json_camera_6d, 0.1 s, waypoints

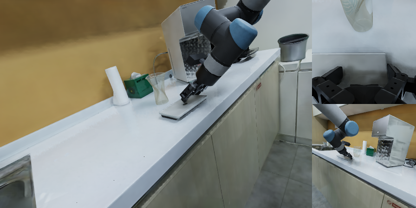R 131 -21 611, -37 62 70, 70 -31 64, 85. Camera 239, -27 -90 -33
{"arm": {"position": [0.131, -0.021, 0.611], "rotation": [-0.608, -0.727, 0.319, 0.703, -0.306, 0.643], "gripper": 0.085}}

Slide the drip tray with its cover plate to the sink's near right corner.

{"arm": {"position": [0.083, 0.008, 0.569], "rotation": [-0.616, -0.731, 0.294, 0.683, -0.310, 0.661], "gripper": 0.085}}
